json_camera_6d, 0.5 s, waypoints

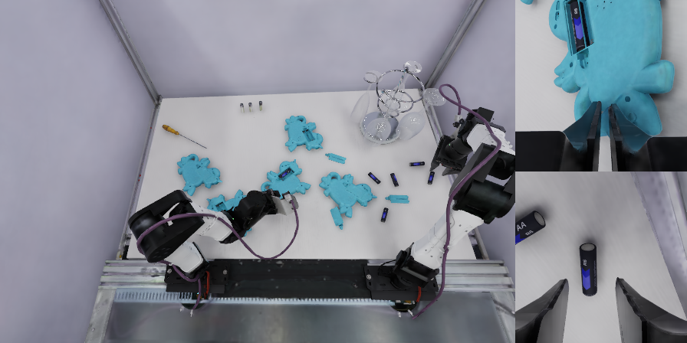R 616 -9 973, 18 26 95, 88 38 -27, 36. L 46 70 977, 59 -41 69, 38 90 21, 7. Camera 934, -6 -49 -87
{"right": {"position": [0.616, -0.009, 0.973], "rotation": [0.433, -0.888, 0.156, 0.882, 0.383, -0.274], "gripper": 0.036}, "left": {"position": [0.046, 0.070, 0.977], "rotation": [0.708, -0.136, -0.693, 0.380, 0.900, 0.212], "gripper": 0.007}}

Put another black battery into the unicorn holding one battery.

{"right": {"position": [0.614, -0.006, 0.984], "rotation": [0.428, -0.889, 0.164, 0.886, 0.377, -0.270], "gripper": 0.036}, "left": {"position": [0.036, 0.093, 0.993], "rotation": [0.762, -0.150, -0.630, 0.320, 0.933, 0.165], "gripper": 0.007}}
